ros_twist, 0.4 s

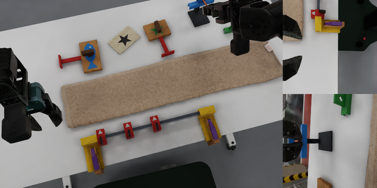R 703 -317 103, 70 8 -71, -11 99 0, 5. L 388 271 142, -24 0 -97, -3 100 0, 41. Camera 170 50 856, 33 -8 -94, -23 -97 0

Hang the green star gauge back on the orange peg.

right_twist: {linear: {x: -0.044, y: 0.002, z: 0.007}, angular: {x: -0.01, y: 0.00, z: -0.07}}
right_gripper: {position: 0.000}
left_twist: {linear: {x: 0.000, y: 0.000, z: 0.000}, angular: {x: 0.00, y: 0.00, z: 0.00}}
left_gripper: {position: 0.042}
